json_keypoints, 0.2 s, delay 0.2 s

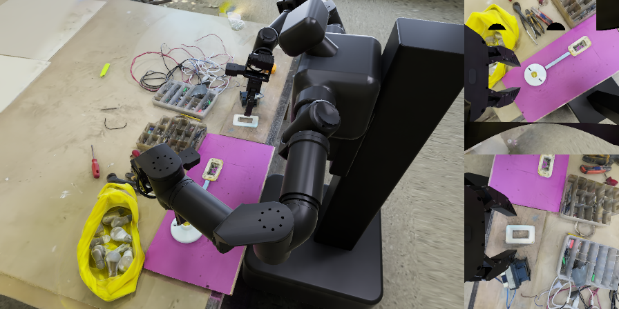R 262 -204 93, 14 3 -99, 19 -98 -1, 94. L 330 403 169, 0 0 -100, -83 55 0, 62. Camera 30 816 995, 19 -63 -75, -96 -29 0
{"right": {"points": [245.0, -207.8, 212.2, 251.6, -147.8, 93.8, 273.1, -259.9, 93.2]}, "left": {"points": [330.4, 403.3, 289.2, 296.1, 425.5, 169.2, 364.4, 380.0, 169.3]}}

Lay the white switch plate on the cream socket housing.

{"right": {"points": [242.8, -212.0, 208.0, 250.4, -153.7, 89.0, 268.9, -265.7, 89.5]}, "left": {"points": [330.5, 403.7, 289.4, 296.3, 425.7, 169.3, 364.7, 380.2, 169.6]}}
